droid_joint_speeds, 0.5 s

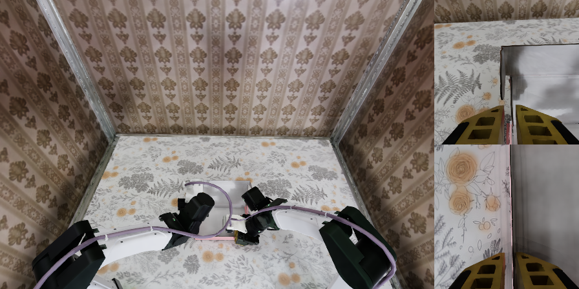R joints 36 99 50 -26 -26 -51, 223 -57 25, -7 49 -87, 100 1 -8, 8. L joints -49 88 43 5 -42 -28, 336 95 128, 87 1 -49, 1 -100 -1, 6. Camera -81 7 856, 67 2 -74, 3 -100 0

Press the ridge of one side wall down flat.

[0.00, 0.00, 0.00, 0.00, 0.00, 0.00, 0.72, 0.00, 0.02, 0.02, 0.00, -0.01, -0.02, 1.00]
